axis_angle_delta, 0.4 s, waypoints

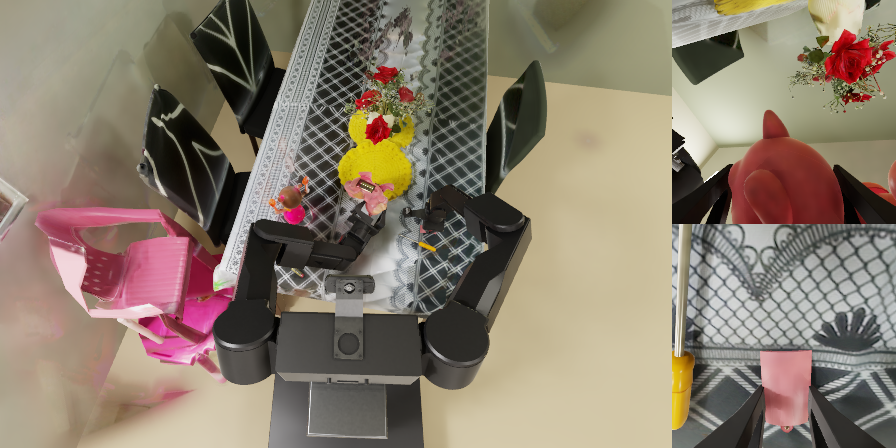R 500 -282 14, -1 0 -100, 99 -13 -1, 27. L 522 -85 136, 87 -49 7, 43 83 36, 66. Camera -160 4 1281, 47 3 -88, 3 -100 -2

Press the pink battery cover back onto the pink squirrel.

right position: -1.8 2.5 15.3; rotation: 0.32 -0.18 -0.93 12.2; gripper: 2.3
left position: 0.0 0.0 0.0; rotation: -0.72 0.21 -0.66 0.1; gripper: 2.5
